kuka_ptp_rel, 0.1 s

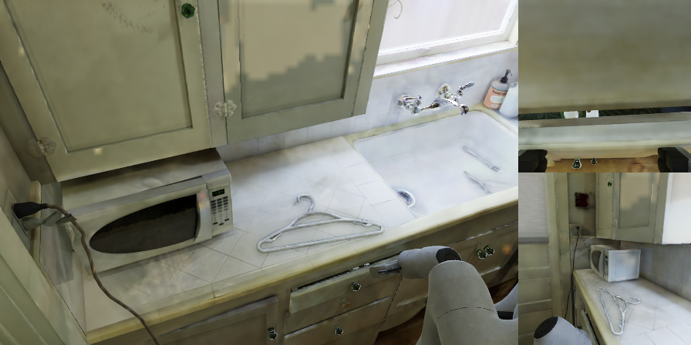R joints 46 -84 -135 -133 -142 159 90, 294 -286 -104, 57 -7 -82, -31 -94 -14, 77. Camera -38 544 1033, 57 -47 -67, -63 -77 0

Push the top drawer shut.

PTP_REL {A1 0.27, A2 -0.22, A3 0.12, A4 0.29, A5 0.15, A6 0.05, A7 0.03}
GRIP(77.2)
